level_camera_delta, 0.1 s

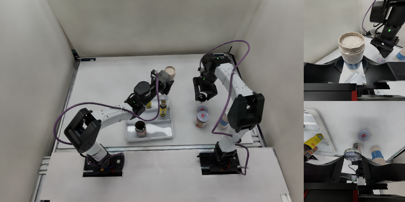R 254 794 490, -11 99 5, 99 11 6, 57. L 66 683 541, 67 -6 74, 74 15 -65, 59. Camera 950, -2 86 51, 100 2 0

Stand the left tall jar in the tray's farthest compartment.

R487530529500503495459 L480490514499509501459
